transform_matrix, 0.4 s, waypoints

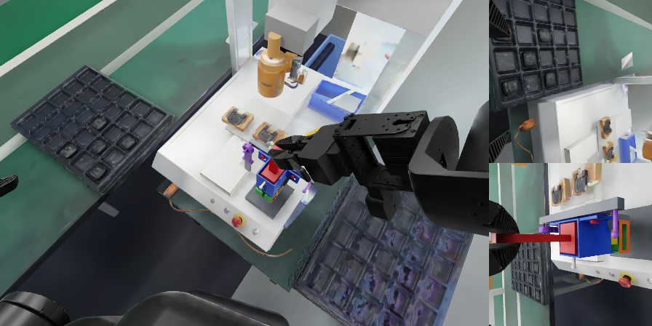R 400 -10 285, 26 63 -73, -92 39 1, 10. L 262 550 204, 71 -38 -58, -47 -88 1, 94. Camera 160 -9 711, 42 12 -90, 26 -96 0
right matrix: -0.287 -0.921 0.263 0.400 -0.670 0.389 0.632 -0.010 -0.684 0.005 -0.729 0.285; gripper: 0.010
left matrix: 0.519 -0.469 0.715 0.262 -0.270 -0.883 -0.383 0.550 0.811 0.006 -0.585 0.204; gripper: 0.094

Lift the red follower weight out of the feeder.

right matrix: -0.279 -0.921 0.273 0.402 -0.670 0.390 0.632 -0.008 -0.688 -0.006 -0.726 0.316; gripper: 0.000
